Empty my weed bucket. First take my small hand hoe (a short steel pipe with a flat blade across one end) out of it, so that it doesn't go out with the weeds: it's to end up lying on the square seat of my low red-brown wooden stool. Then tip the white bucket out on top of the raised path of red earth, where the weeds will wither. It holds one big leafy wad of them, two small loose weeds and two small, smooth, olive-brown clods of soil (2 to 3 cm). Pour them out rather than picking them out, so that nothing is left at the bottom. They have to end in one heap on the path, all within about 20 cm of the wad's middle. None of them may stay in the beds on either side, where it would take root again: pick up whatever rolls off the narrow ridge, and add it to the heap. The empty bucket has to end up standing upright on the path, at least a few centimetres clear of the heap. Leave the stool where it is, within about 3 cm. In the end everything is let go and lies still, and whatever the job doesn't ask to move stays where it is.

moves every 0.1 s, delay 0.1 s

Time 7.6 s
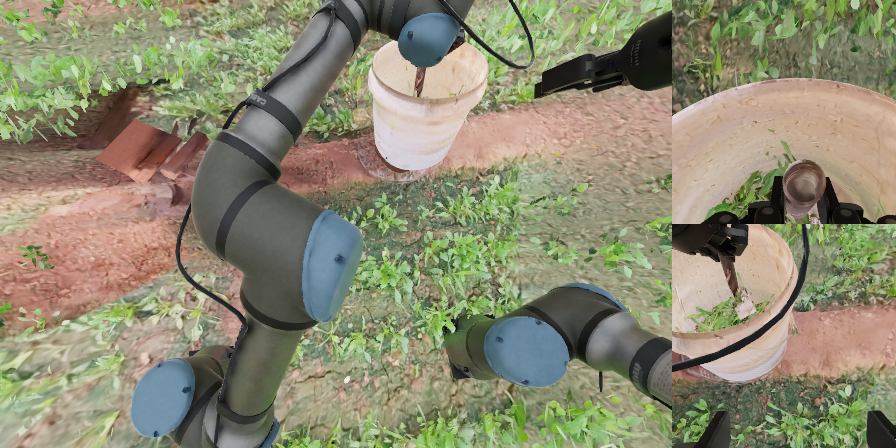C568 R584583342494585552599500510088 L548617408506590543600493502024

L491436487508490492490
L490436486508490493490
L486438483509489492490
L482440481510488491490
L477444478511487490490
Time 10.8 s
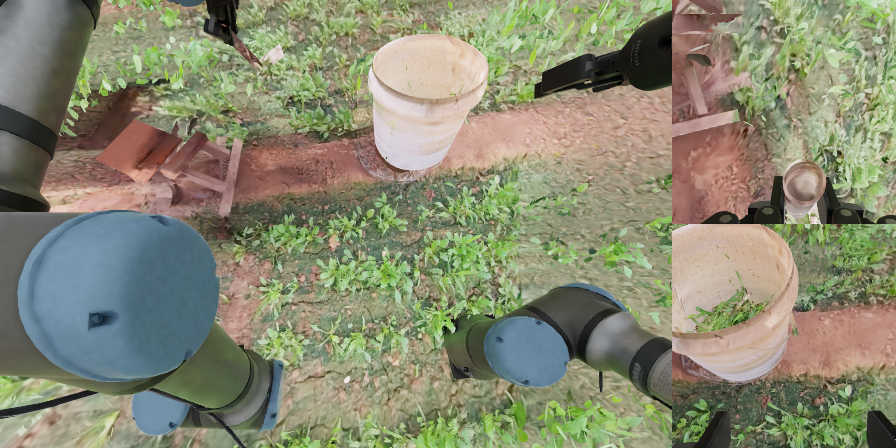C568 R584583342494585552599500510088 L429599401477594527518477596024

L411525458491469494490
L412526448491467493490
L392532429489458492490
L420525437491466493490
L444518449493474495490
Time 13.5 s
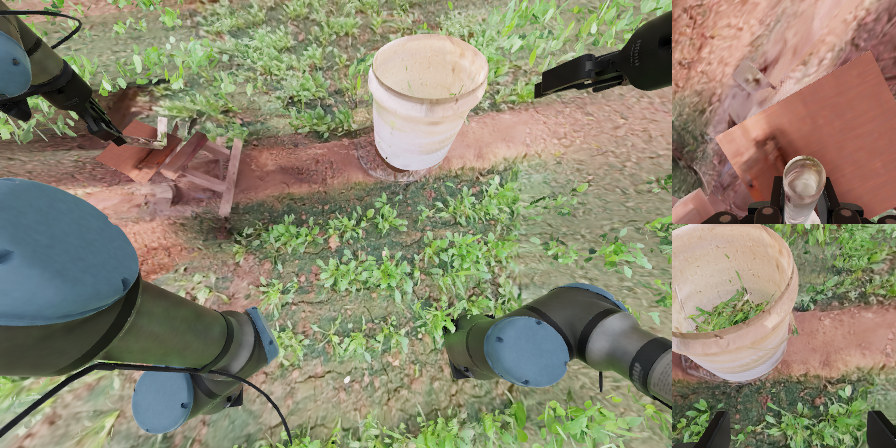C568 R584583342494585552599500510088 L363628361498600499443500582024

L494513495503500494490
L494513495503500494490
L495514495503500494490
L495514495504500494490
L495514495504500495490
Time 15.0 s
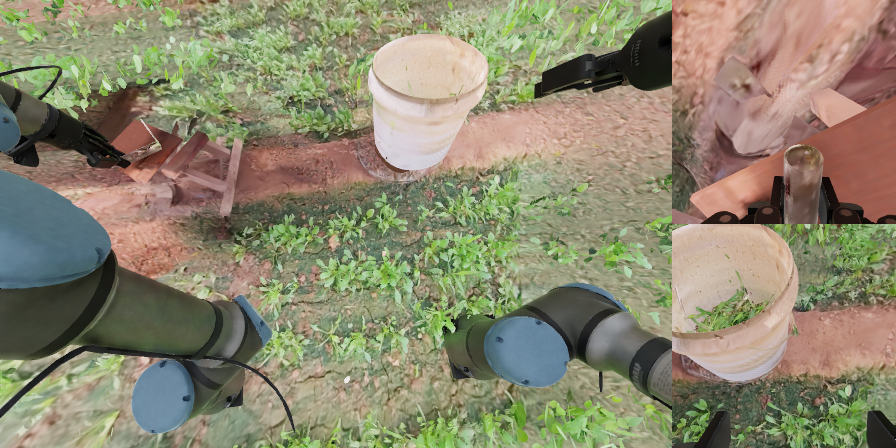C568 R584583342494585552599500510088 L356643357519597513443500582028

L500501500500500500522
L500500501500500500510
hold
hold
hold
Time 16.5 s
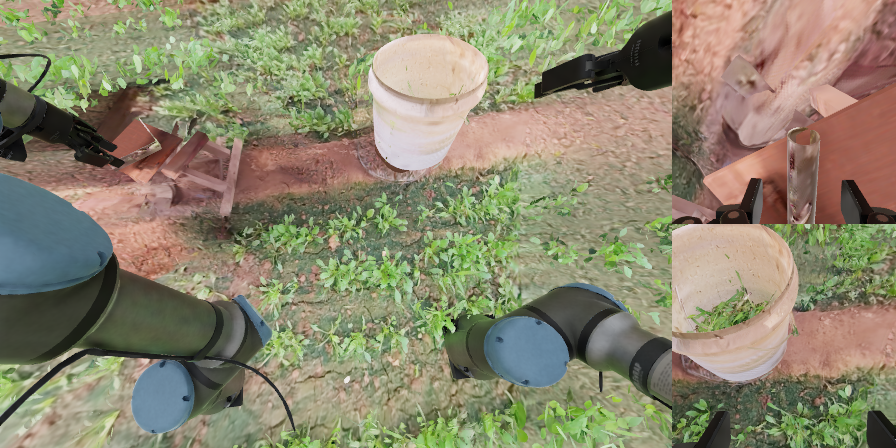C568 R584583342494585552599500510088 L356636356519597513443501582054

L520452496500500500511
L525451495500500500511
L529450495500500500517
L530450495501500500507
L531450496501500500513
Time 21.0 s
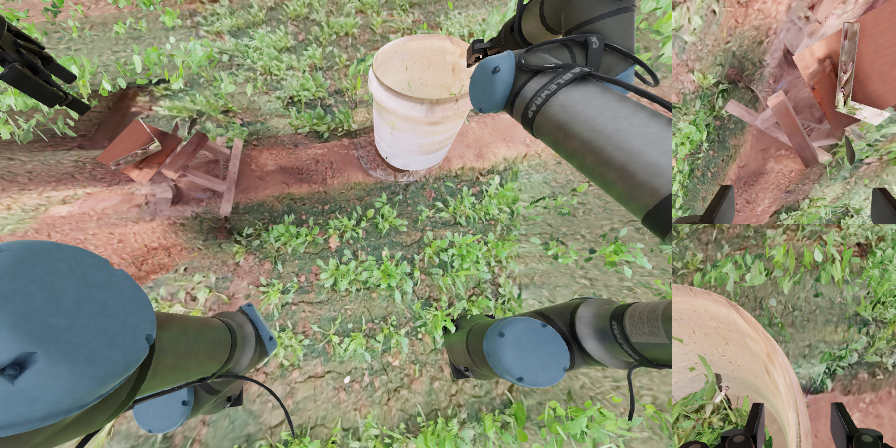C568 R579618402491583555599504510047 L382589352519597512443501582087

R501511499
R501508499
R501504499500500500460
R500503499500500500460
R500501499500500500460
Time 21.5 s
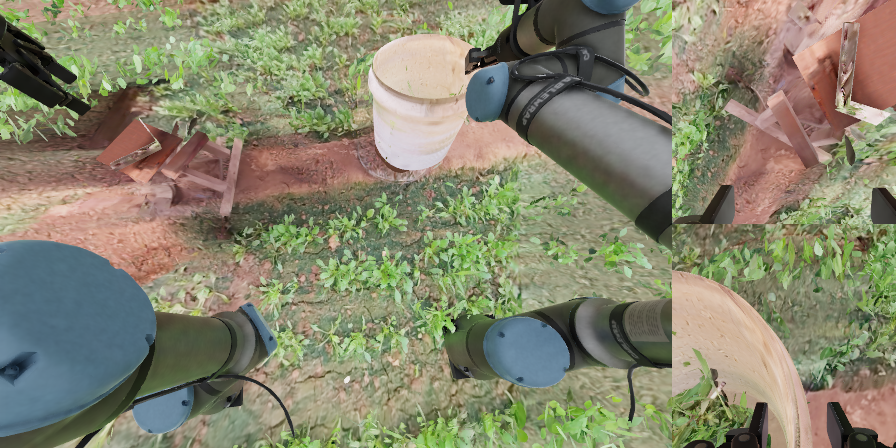C568 R579621401491583555599504510034 L382589352519597512443501582087

R500501500500500500475
R500501500500500500488
R501501500499500499491
R501501500500500499491
R501501499500500500490
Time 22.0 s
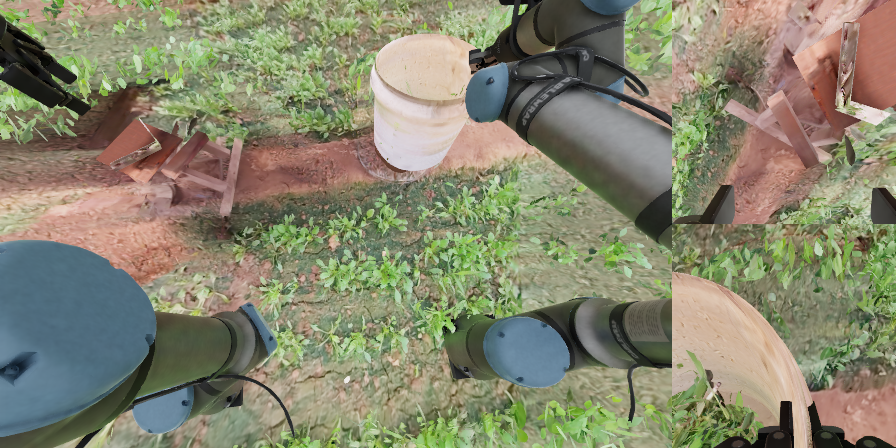C568 R579621401491583555599504510010 L382589352519597512443501582087

hold
hold
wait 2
R500497499
R500493499
R500482500
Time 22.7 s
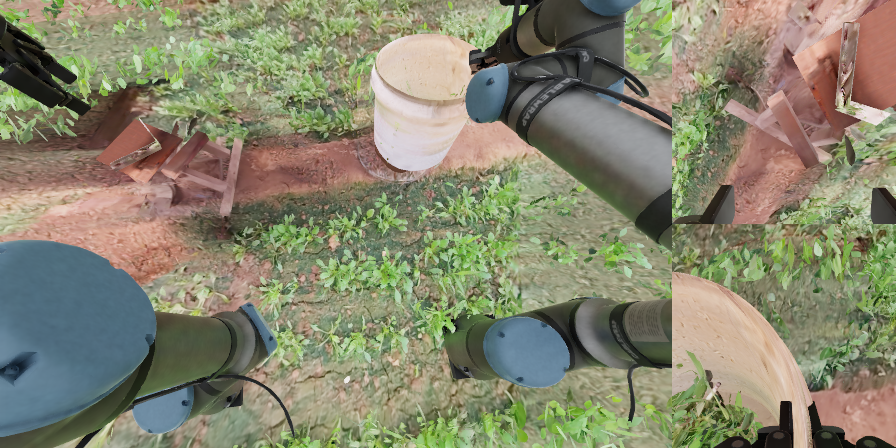C568 R579621401491583555599504510010 L382589352519597512443501582087

R500473501
R498465500501500498490
R497464498501500497491
R492461495502501492490
R490460493503501489490
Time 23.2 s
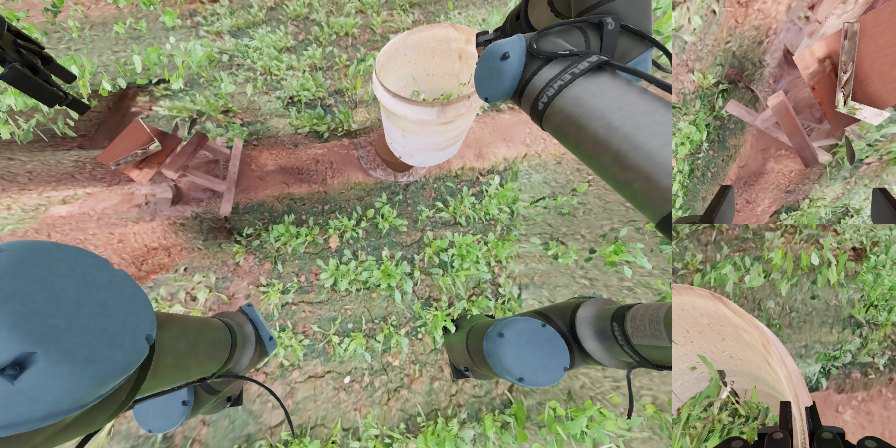C568 R579610400494583555599500510011 L382589352519597512443501582087

R485459490505502485490
R484459490505502484490
R483460488506502483490
R484460489505502482490
R484461488505502482490
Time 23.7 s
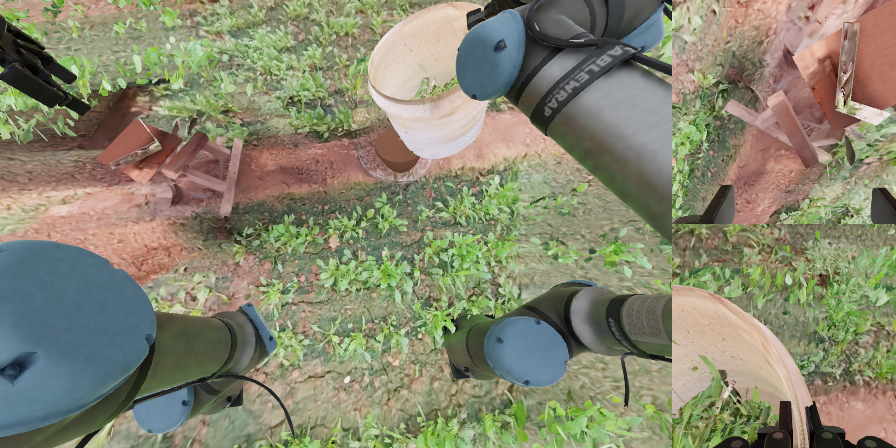C568 R572594396516579559597475507011 L382589352519597512443501582087

R483460489505502482490
R484461488505502483490
R484461488506502483490
R484461488506502482490
R484461488505502482490
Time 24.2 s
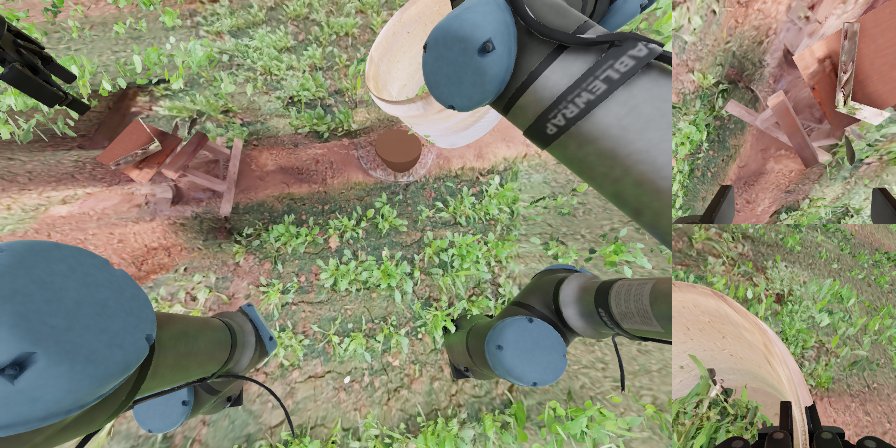C568 R565577390539566564585448501010 L382589352519597512443501582087

R484460489505502482491
R484462489505502482491
R484462489505502483491
R484463489505502484491
R487471492504501488491
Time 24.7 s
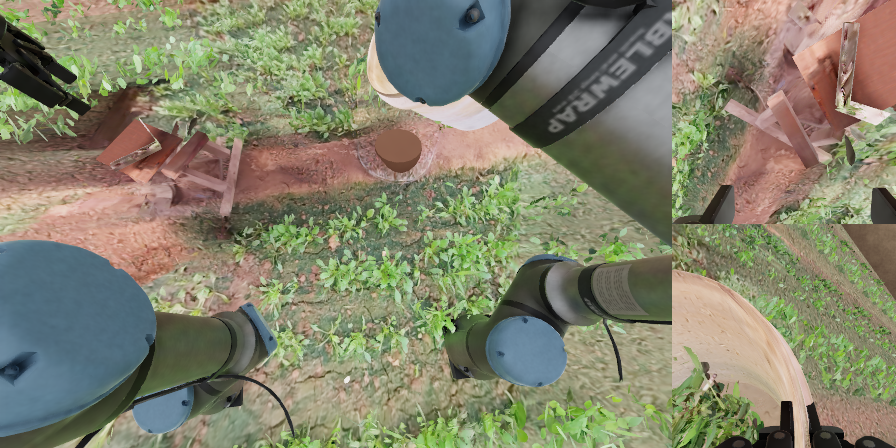C568 R558561385558548566567426495009 L382589352519597512443501582087

R491480494503501491492
R497490497501500496492
R498494499
R500497501
R500497500
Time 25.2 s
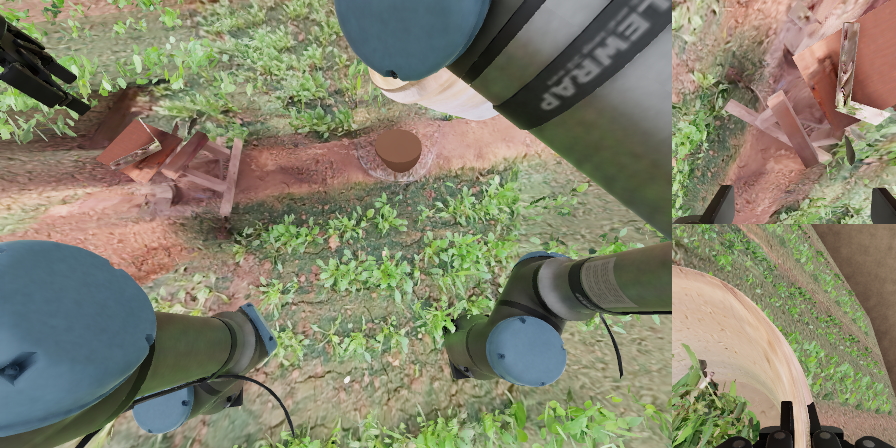C568 R554555383563540566559419492009 L382589352519597512443501582087

R500497500
R501498500
R500498500
hold
hold
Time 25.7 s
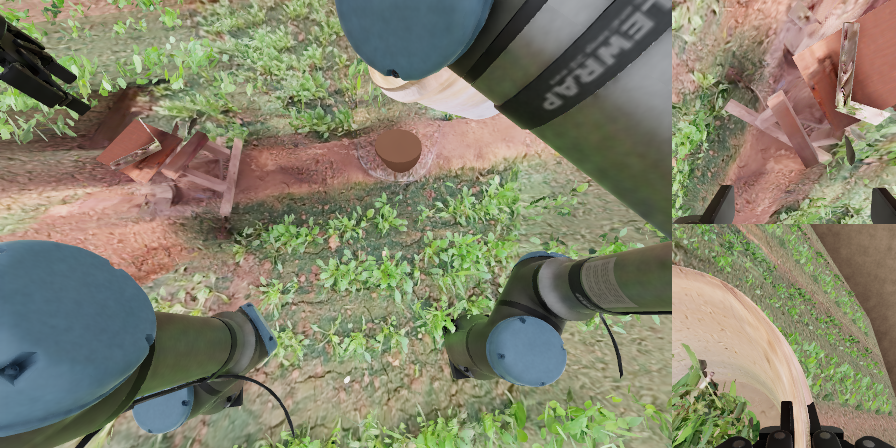C568 R554554383563540567559420492009 L382589352519597512443501582087

hold
hold
R496503501500500499492
R484513504499501496492
R467529507498501492492
R450543508497501488492
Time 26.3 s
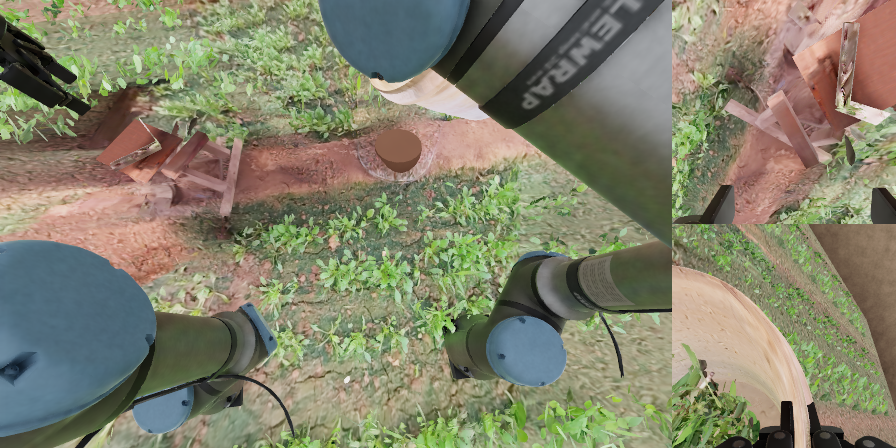C568 R551557384565538566556418492009 L382589352519597512443501582087

R439553506498500484492
R432559503499499482492
R429562499500497480492
R429562496501496479492
R432559492502494479492
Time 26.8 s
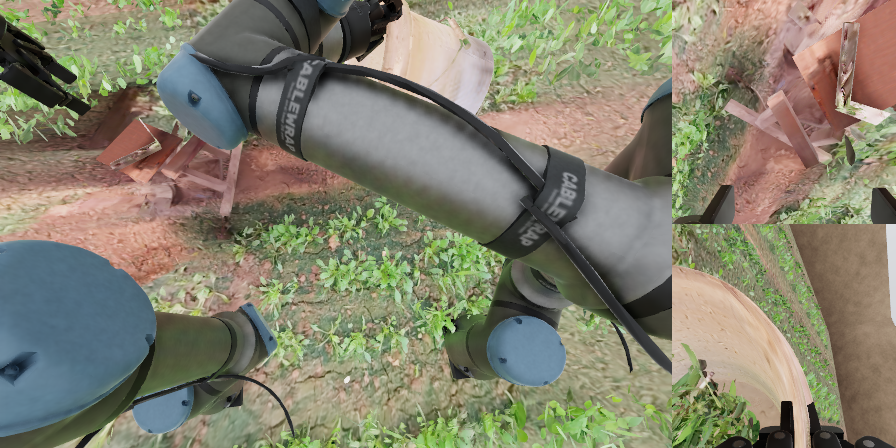C568 R522582385572521567533406495009 L382589352519597512443501582087

R439554490503493481492
R449546489502493484491
R461536491502495488490
R476523493501497492489
R490510496501499496489
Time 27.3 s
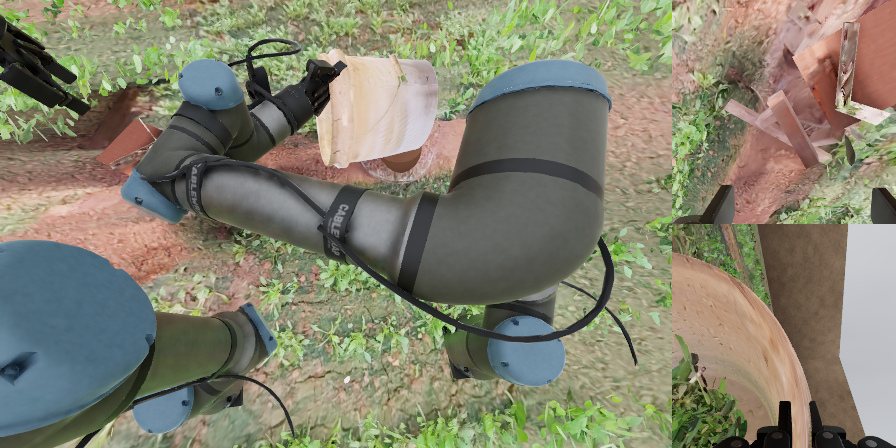C568 R498603382567501574509401493012 L382589352519597512443501582087

R498503498500500498489
hold
hold
hold
hold
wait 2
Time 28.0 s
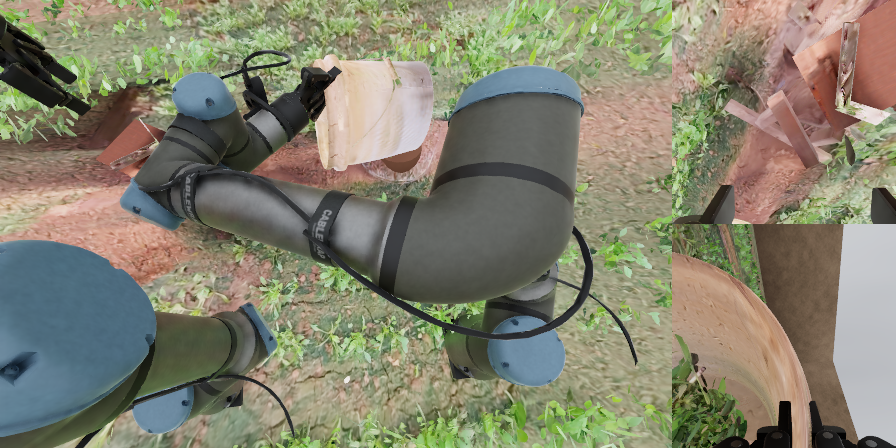C568 R496604381567499574506400493012 L382589352519597512443501582087

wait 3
R504499501500501501490
R513496505499503503490
R527492509498506506490
R541487513496508508490
R552484516496510511490
R560481517495510513490
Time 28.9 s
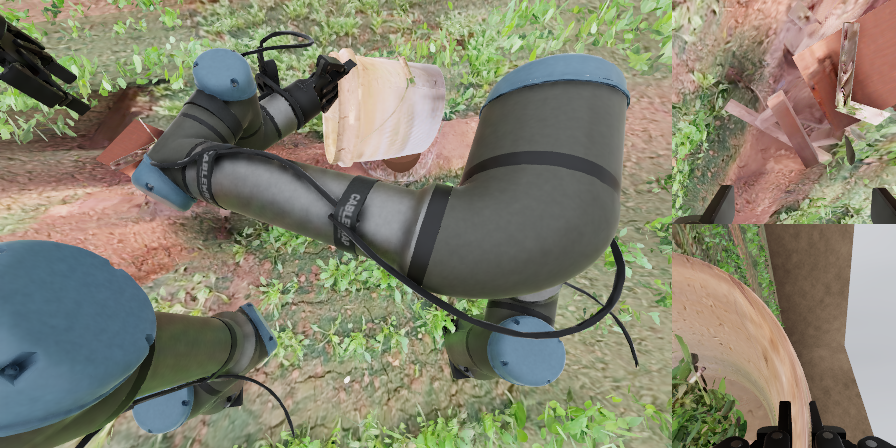C568 R506602384572506569513401495012 L382589352519597512443501582087

R565478517495510515490
R568476515495509516490
R569473515496509517490
R568472512497507517490
R564471510499505516490
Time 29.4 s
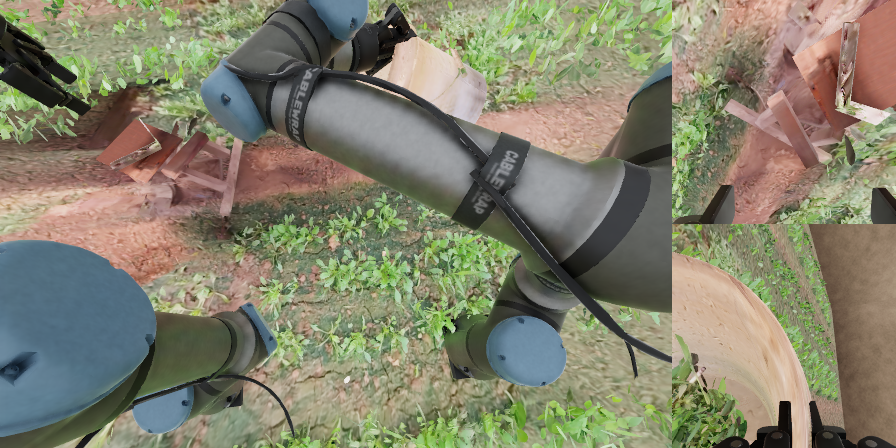C568 R536592391577530556536407499012 L382589352519597512443501582087

R559471506500503515490
R553472504501502513490
R545475502501501511490
R534480501502501508490
R521486501502500505490
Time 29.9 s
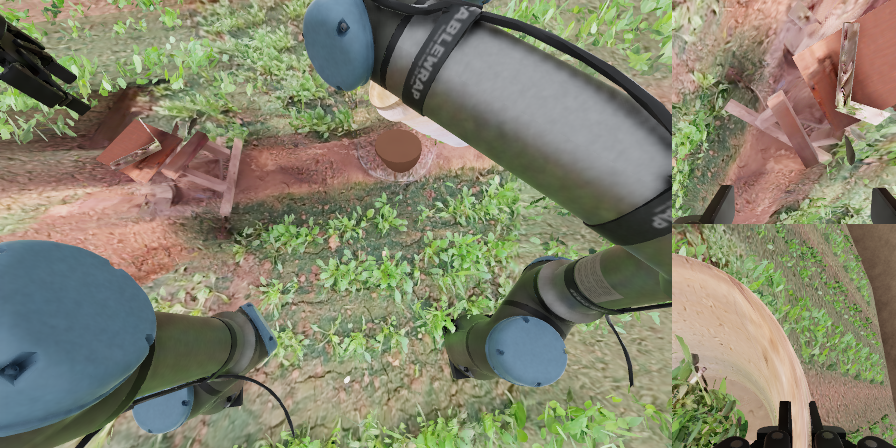C568 R561580393572546552555416498011 L382589352519597512443501582087

R509493500
R503496500
R501497500
R501497500
R501497501
R501497501
R500498501
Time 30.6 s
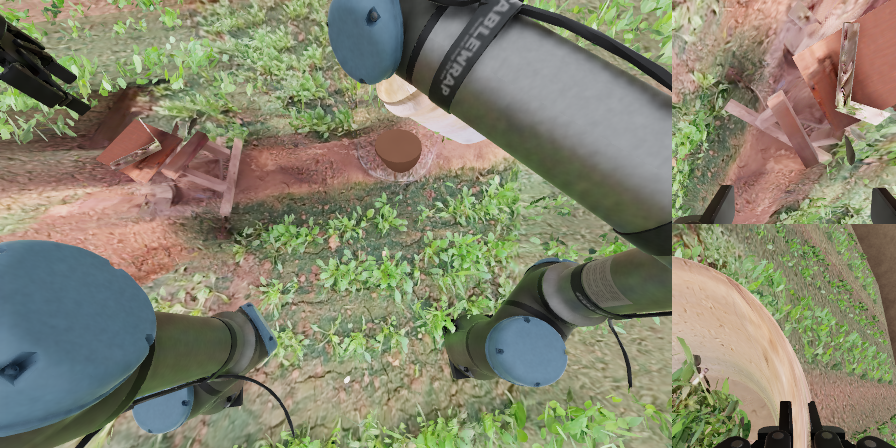C568 R564578393570547553557418497011 L382589352519597512443501582087

hold
hold
R501501501500500502490
R501503501499500504490
R503509501498500509490
R503513502498499513490
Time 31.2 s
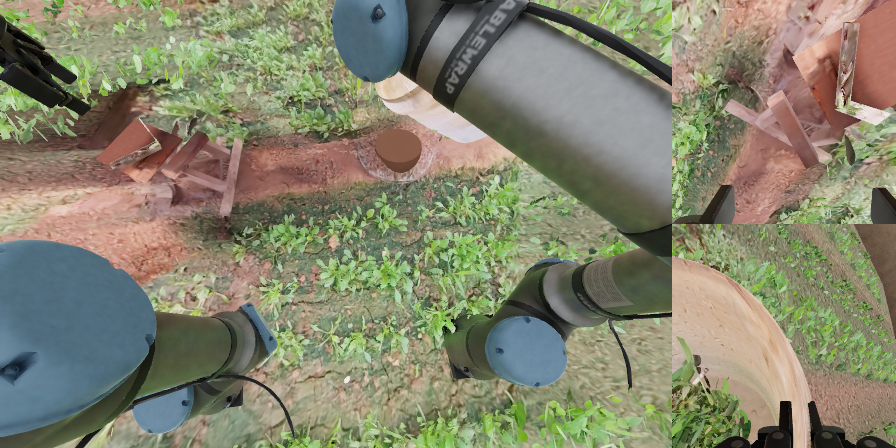C568 R564578394569550553560420497011 L382589352519597512443501582087

R504516502498498516490
R504516503498498517490
R505516503498498517490
R505516503498499517491
R504516502498498517492
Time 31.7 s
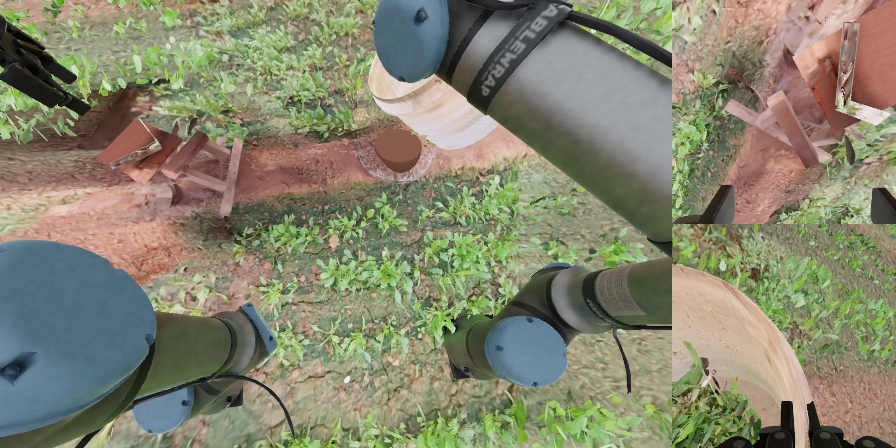C568 R566585395552566553578438500009 L382589352519597512443501582087

R503516502497498516492
R503516503498498516492
R503516503498499515492
R503516503498499515492
R503516502498498514492
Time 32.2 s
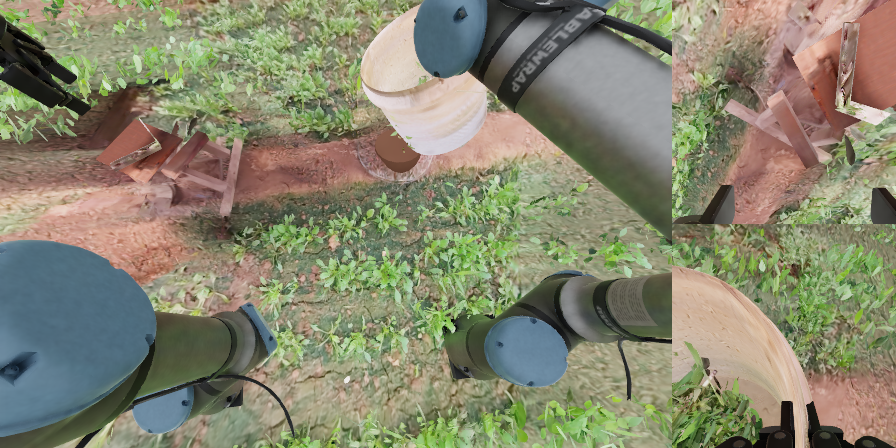C568 R568591396533579552591460504009 L382589352519597512443501582087

R503516503498498514492
R503516502498499513492
R502515503498499512492
R502517502498499511492
R501512502499499508492
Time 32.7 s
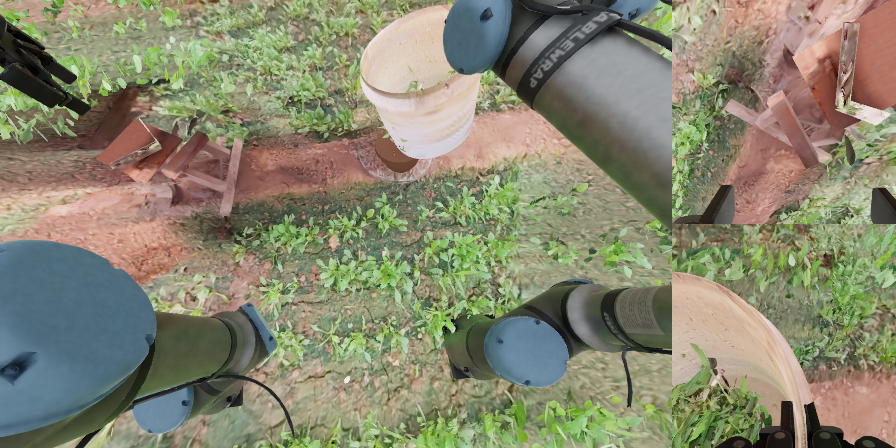C568 R570597397516585551597478506009 L382589352519597512443501582087

R501511502499499507492
R501511502499499507492
R501512502499499507492
R500510501499499507492
R500510501499499507492
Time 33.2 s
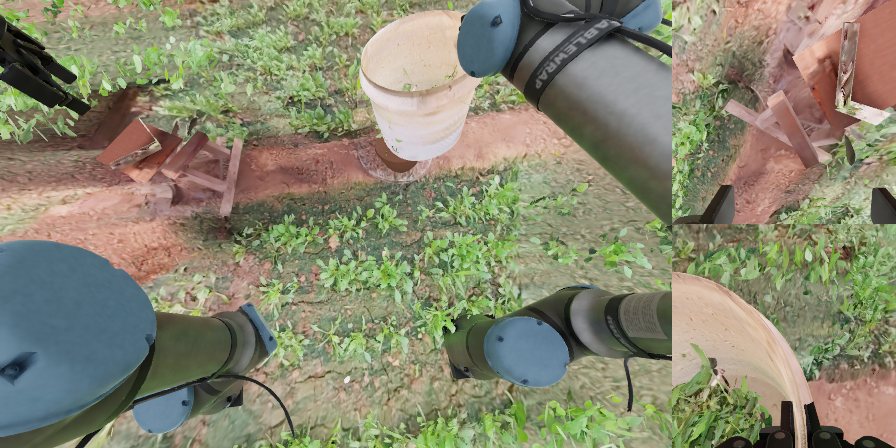C568 R571602398504587550599491508009 L382589352519597512443501582087

R501510501499499507492
R500509501499500505492
R500508501499500504492
R499508501499499505492
R500508502499499505492
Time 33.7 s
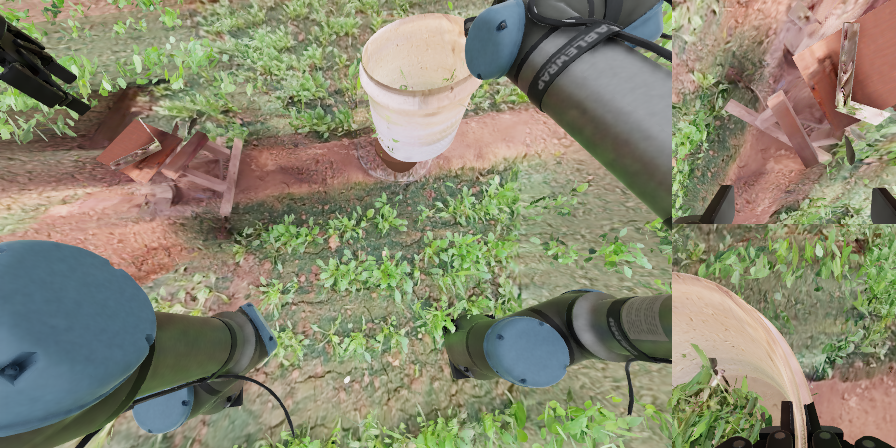C568 R572605399497587549600499509009 L382589352519597512443501582087

R499507501499499505492
R500507501499500504492
R499505500500500503492
R499505501500500503492
R499505501
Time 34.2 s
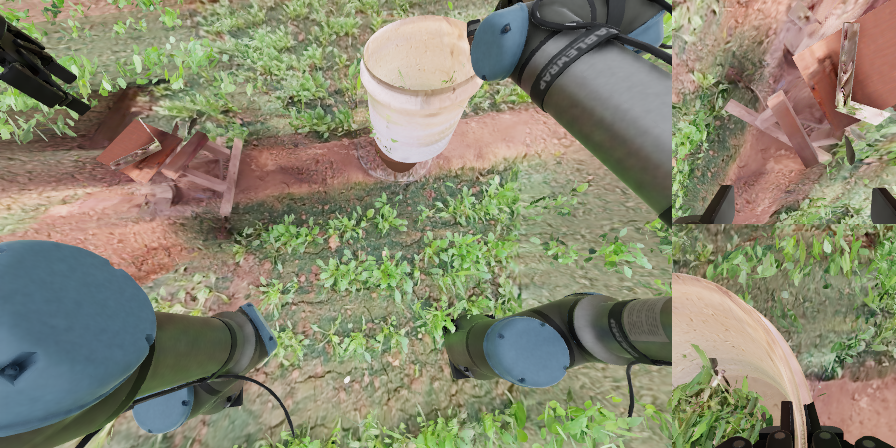C568 R572608399492587548599505509009 L382589352519597512443501582087

R499504501499499503492
R499505500499499503491
R499504500499499503491
R499503501
R499505501500500502491
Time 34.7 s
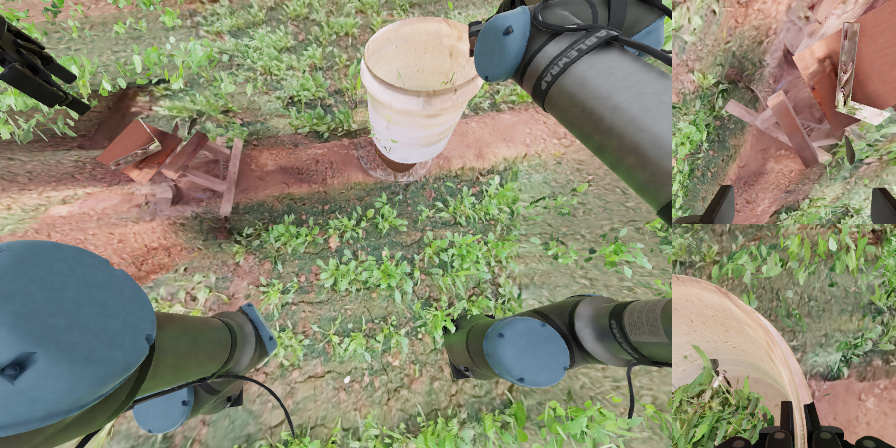C568 R573609399488587548599508510009 L382589352519597512443501582087

R498505501500500503491
R499505500499500503491
R499504500
R499503500499499502491
R498502501
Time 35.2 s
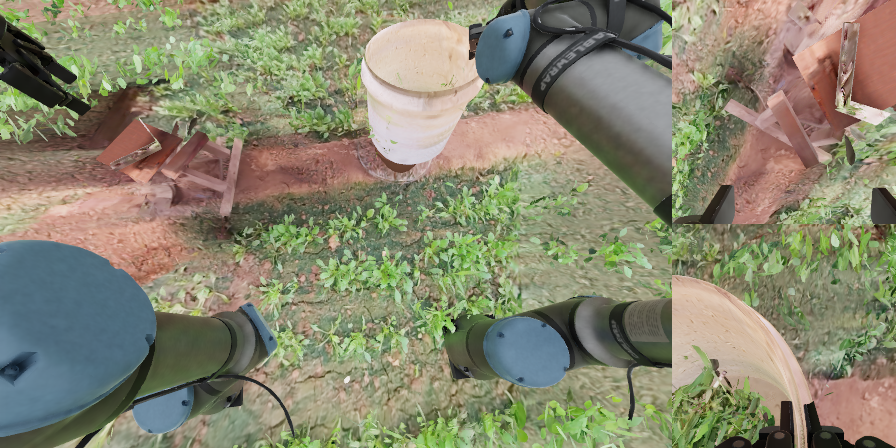C568 R573610400486587547599510510009 L382589352519597512443501582087

R498503501500499503491
R499503501
R499503500
R499502500
R498502500
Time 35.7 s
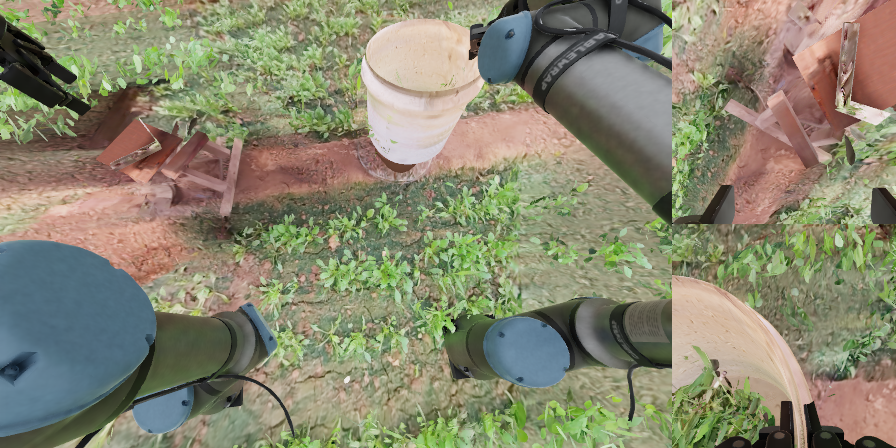C568 R573611400484587547599513511010 L382589352519597512443501582087

R498502500
R498502500
hold
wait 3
R500502500500501501491
R500504500499502501491
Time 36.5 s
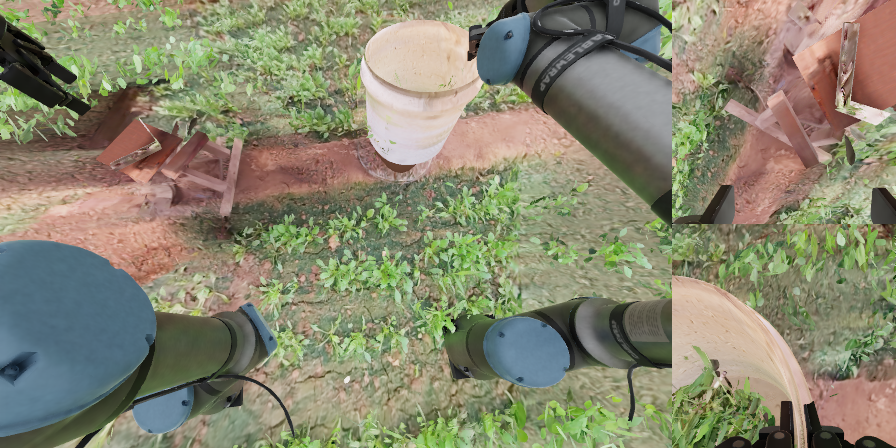C568 R572612400483587547599513511010 L382589352519597512443501582087

R500508499498503500491
R500512499497504499491
R500514499497504499491
R500515499497504499491
R500512499498502499491
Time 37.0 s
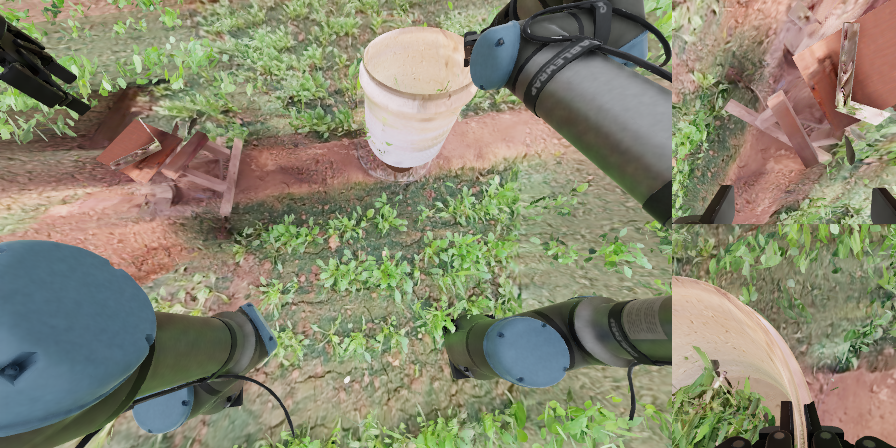C568 R572616400486588545599514505010 L382589352519597512443501582087

R500511499
R500508500
R500506500
R500502501500500500540
R501501500500500500540
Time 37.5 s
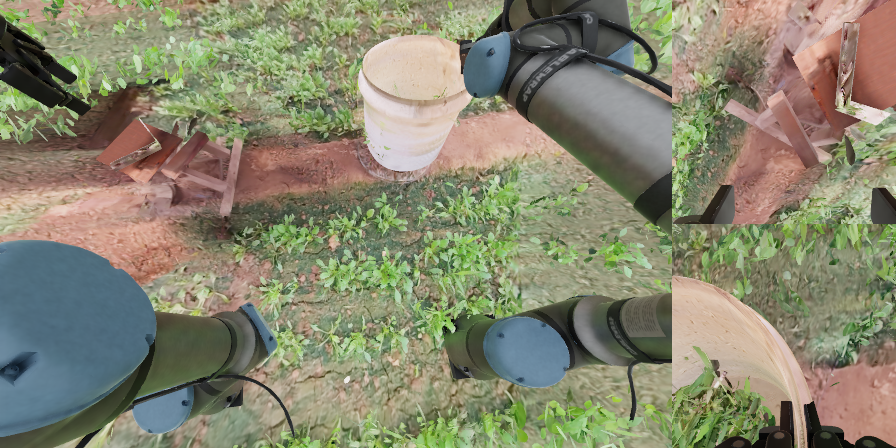C568 R572620399487589544599513504010 L382589352519597512443501582087

R501500500500500500540
R501501500500500500529
R501501499500500500517
hold
hold
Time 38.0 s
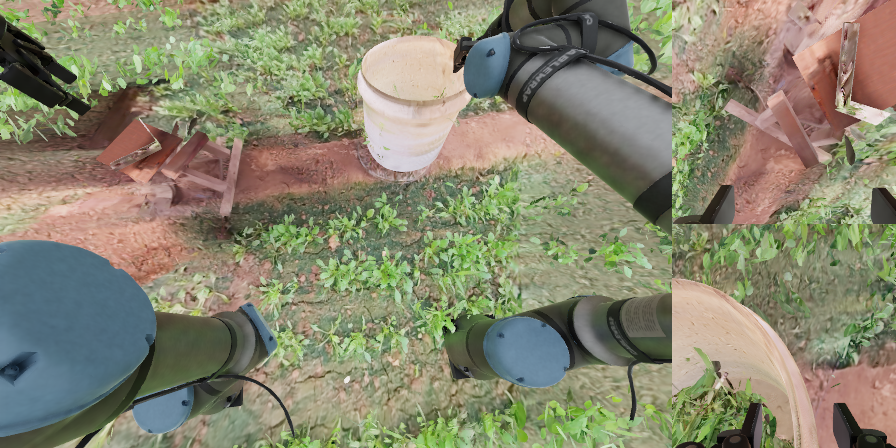C568 R572620400486589544599514504050 L382589352519597512443501582087

hold
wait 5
R500495500
R500489500
R501475501
R501466501
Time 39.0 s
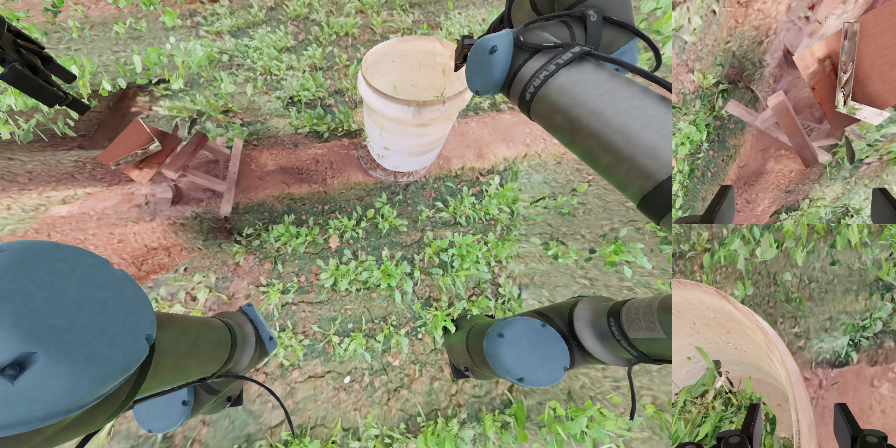C568 R572618399486589544599513504051 L382589352519597512443501582087

R505457500499497500493
R509455499498494501493
R518452499497488502481
R522451498497485503487
R526452498496482502474
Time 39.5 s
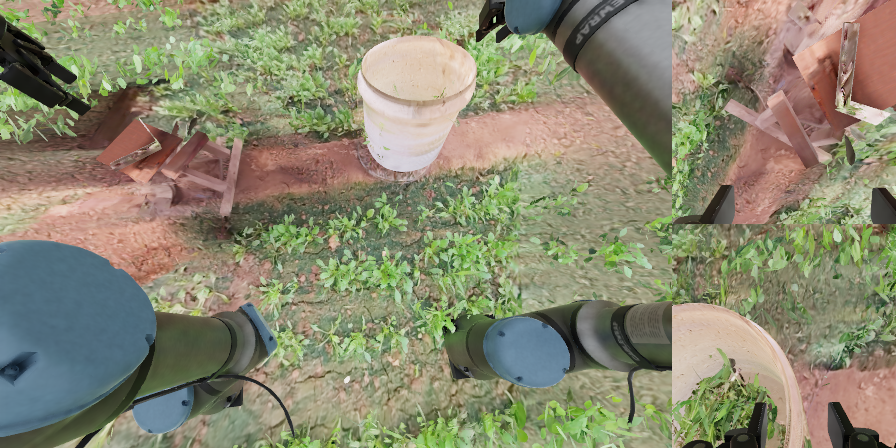C568 R577598399481590540598515513038 L382589352519597512443501582087

R527452498496482502486
R527455498496482502474
R527456498496483503486
R520468499497487502483
R514477500498491502495
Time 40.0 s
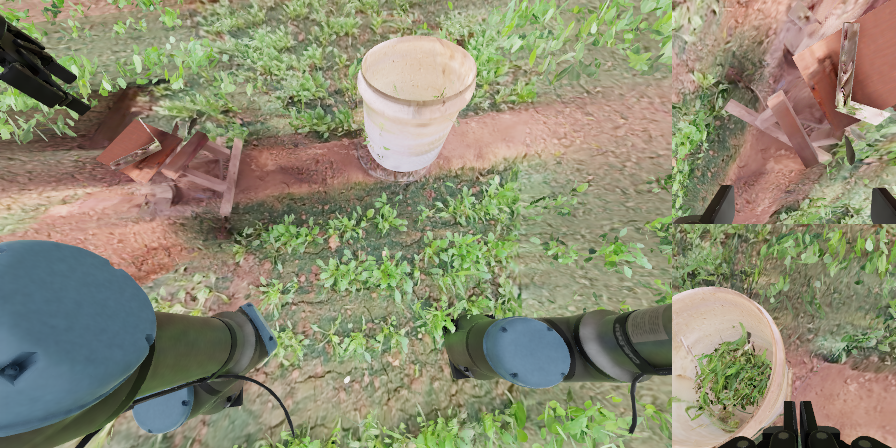C568 R589577397468591527590520538006 L382589352519597512443501582087

R505491500499496501495
R502496501
hold
hold
R500504503500499500500
R499514508501496502500
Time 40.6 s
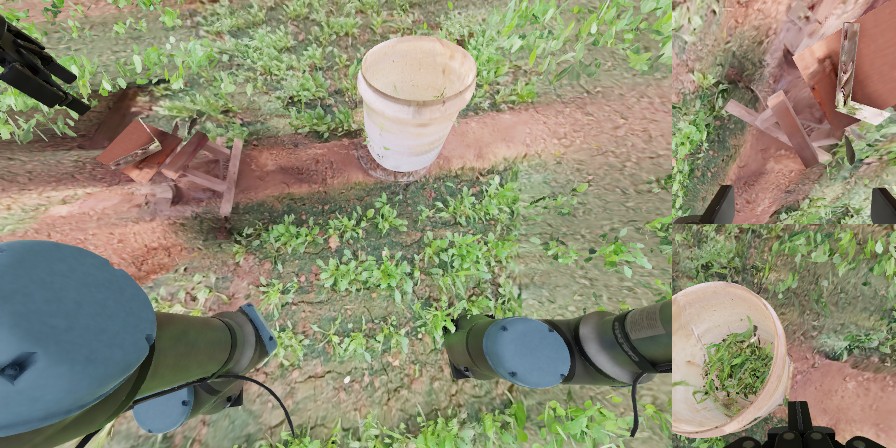C568 R591573397465591524587522543000 L382589352519597512443501582087

R498529516502493505500
R499547522504490509500
R500560525506487511500
R503571524508485513500
R504577521511484515500
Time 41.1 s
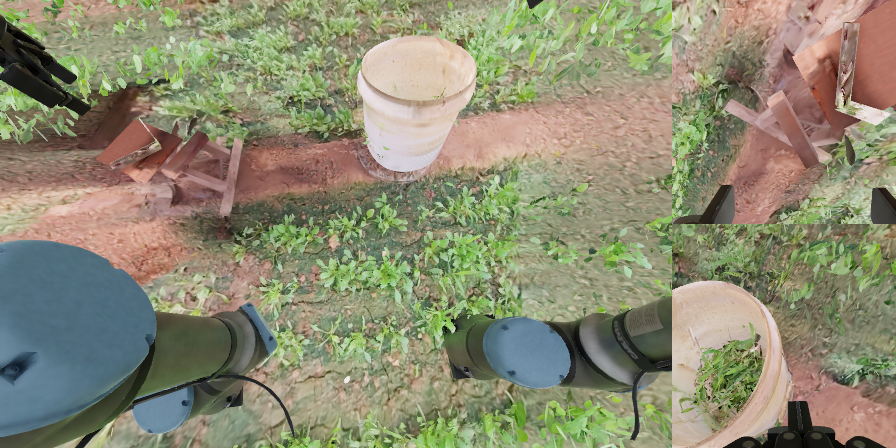C568 R591591405452585523577528557000 L382589352519597512443501582087

R507582515513484517500
R509582507516484517500
R511580498519486517500
R512574489521488516500
R512567480522490516500
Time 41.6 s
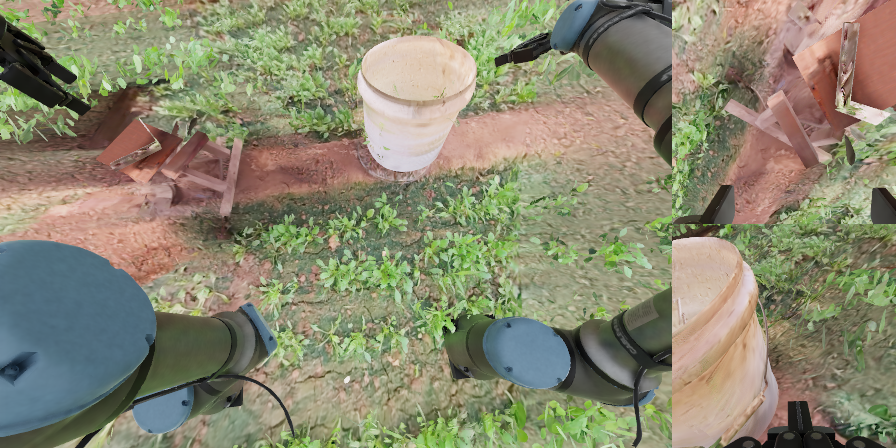C568 R595627409427562527553527580000 L382589352519597512443501582087

R512558475522492514500
R510548471522494513500
R509538470520496511500
R507528472517498509500
R505520478512499506500
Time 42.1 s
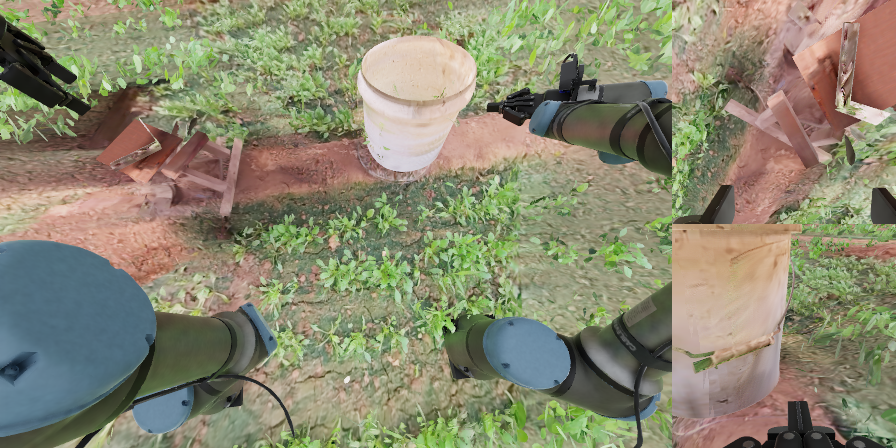C568 R599651397413535535540507592000 L382589352519597512443501582087

R503512486507500504500
R501505494503500502500
R501502498
hold
hold
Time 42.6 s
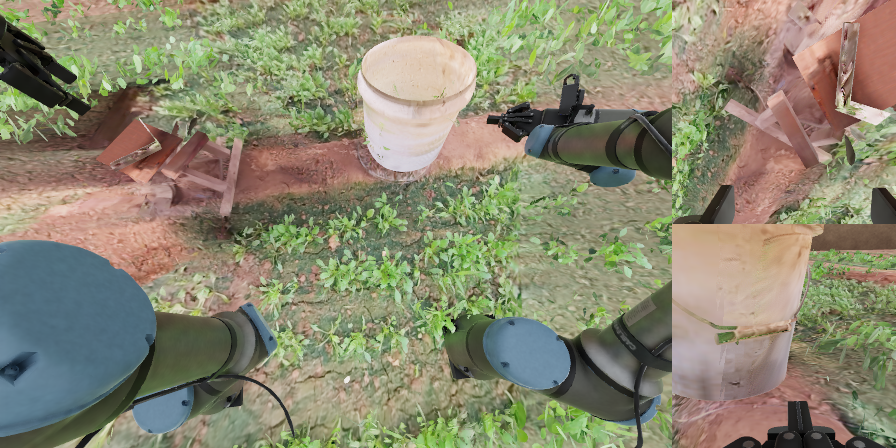C568 R600655393411527538539500592000 L382589352519597512443501582087

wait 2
L502501503501502501500
L508501513502507503500
L517501527503515506500
L527501542503524508500
L539502554505531511500
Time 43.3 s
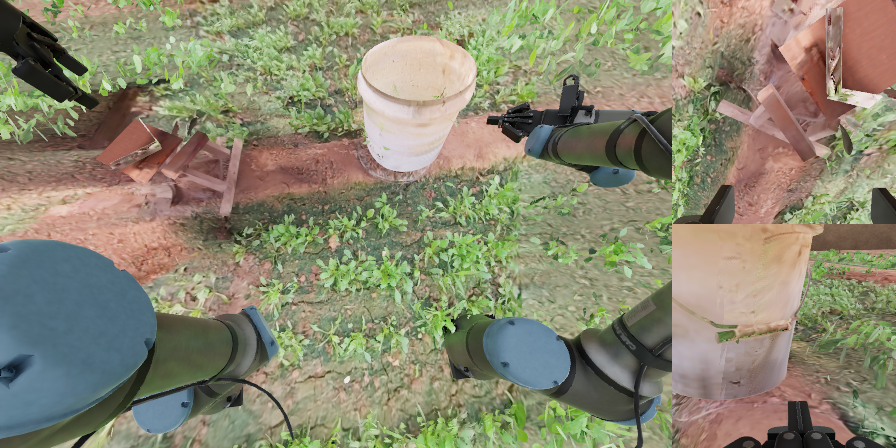C568 R601655392411527538539500592000 L386589358516598513454496589087

L554503565506537513500
L571504572508541514500
L590505577508545515500
L609507576510548516500
L629509571511550517500
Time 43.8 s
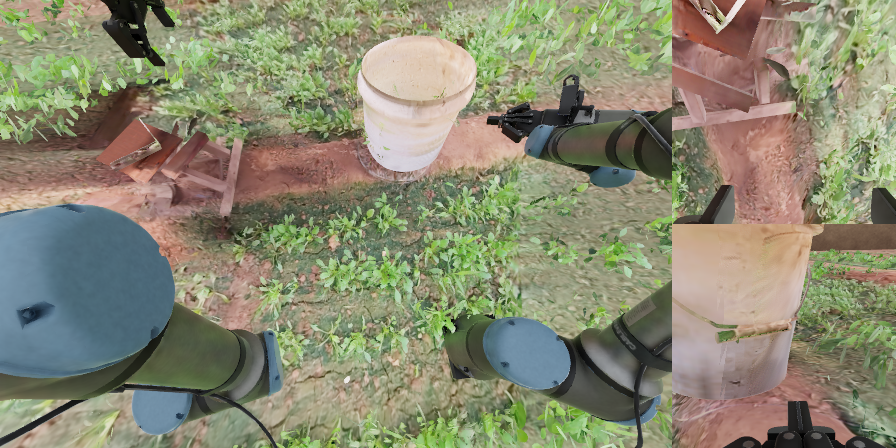C568 R601655392411527538539500592000 L417590388504598518517482597087

L646511561512551517500
L598508536507532510500
L606508526508532510500
L627509519510536511500
L613509514509532510500
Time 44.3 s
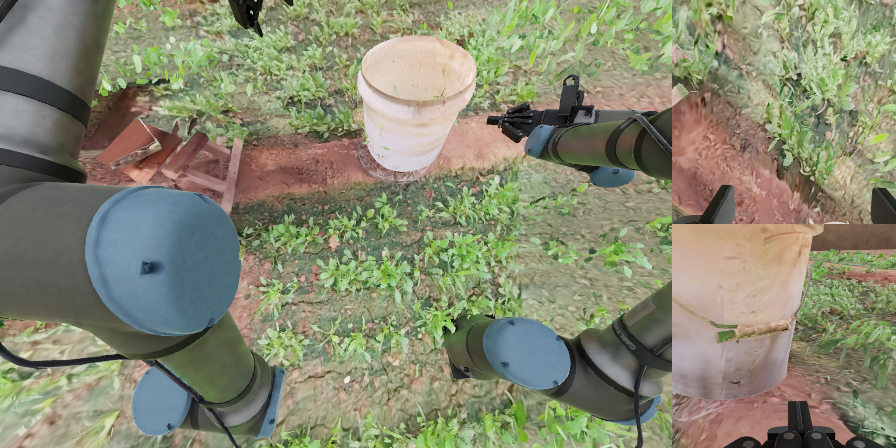C568 R601655392411527538539500592000 L471594409500595532575479563087

L610510503508529509500
L624511493510531510500
L611510492509527509500
L601510483508524508500
L605510474509525508500
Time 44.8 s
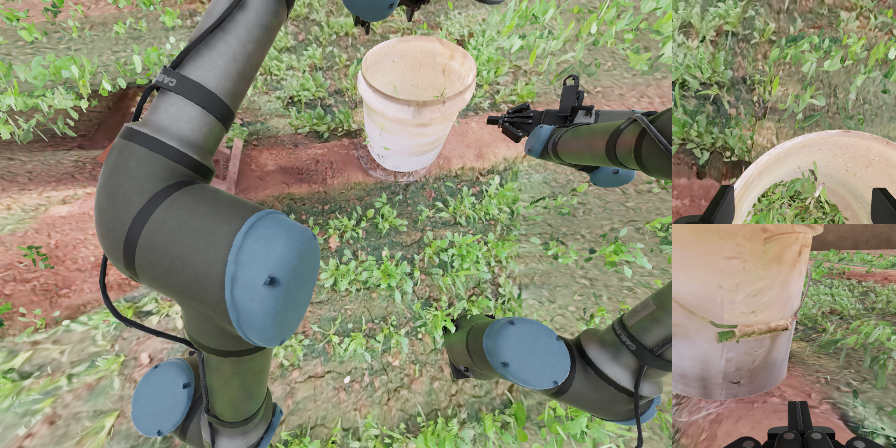C568 R601655392411527538539500592000 L524598409505589545598486517087

L633513461511531509500
L605511462510525507500
L578508468507518505500
L547506479504511503500
L521503490502505502500
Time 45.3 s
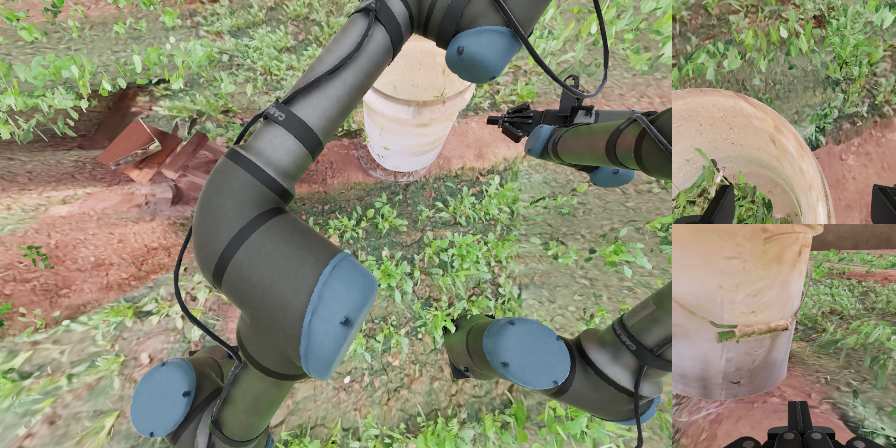C568 R601655392411527538539500592000 L570602393514583554598497479087

L506502498
hold
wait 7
L500502500
L500503499
L500508498499500499485
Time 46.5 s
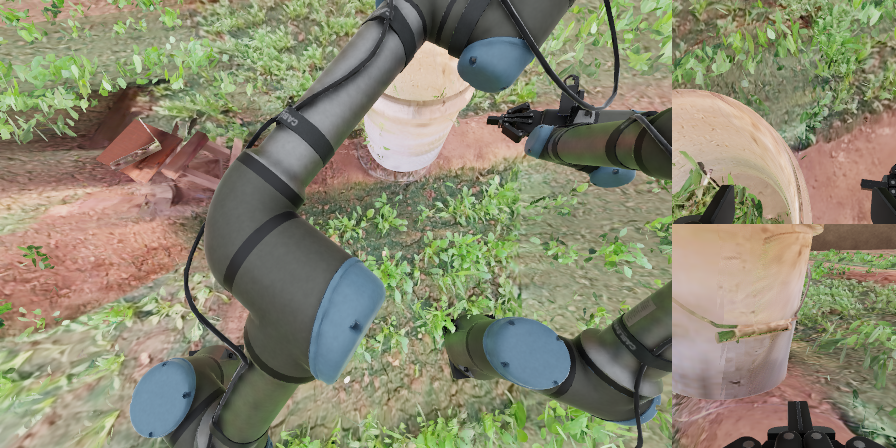C568 R601655392411527538539500592000 L573603392514583554597499476087

L500510497499499499485
L500511497500499499474
L499512498500499500488
L500512497500500500481
L500512497500500500493
